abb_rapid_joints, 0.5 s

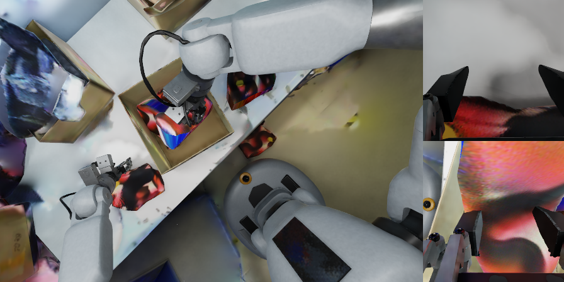R joints -121 -68 77 83 72 -20 -52, 512 -2 285, -3 40 -92, 100 9 0, 51. L joints 144 47 -73 -72 -103 28 6, 619 324 66, 35 -17 -92, -42 -91 0, 73. Camera 372 -6 926, 5 -1 -100, -69 -72 -3
T_ROB_R: MoveAbsJ [-121.2,-67.6,77.3,82.7,71.7,-20.2,-52.2], vmax, fine, tool0;
T_ROB_R: g_MoveTo 51.4;
T_ROB_L: MoveAbsJ [143.8,46.7,-73.0,-72.4,-102.5,27.9,5.7], vmax, fine, tool0;
T_ROB_L: g_MoveTo 73.2;

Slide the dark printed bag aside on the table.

T_ROB_R: MoveAbsJ [-129.2,-67.9,76.1,81.5,73.4,-20.8,-43.8], vmax, fine, tool0;
T_ROB_R: g_MoveTo 10.7;
T_ROB_L: MoveAbsJ [144.9,45.8,-67.7,-74.3,-103.5,21.8,5.0], vmax, fine, tool0;
T_ROB_L: g_MoveTo 73.6;
